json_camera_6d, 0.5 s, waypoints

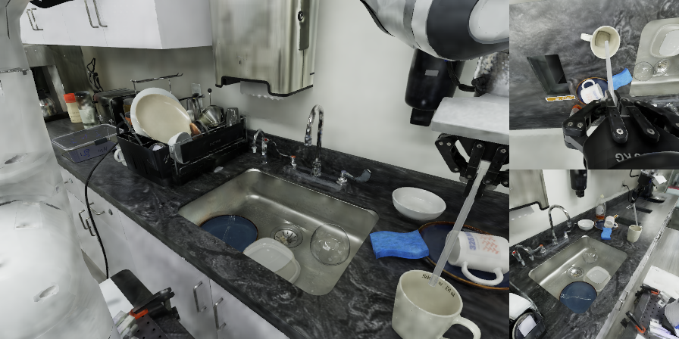R 339 32 417, 19 77 60, -71 -31 63, 10. Camera 507, -2 -89 -46
{"arm": {"position": [0.339, 0.032, 0.417], "rotation": [-0.675, 0.551, -0.491, -0.712, -0.312, 0.629], "gripper": 0.010}}

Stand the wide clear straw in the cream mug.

{"arm": {"position": [0.335, 0.118, 0.453], "rotation": [-0.669, 0.562, -0.486, -0.714, -0.307, 0.629], "gripper": 0.000}}
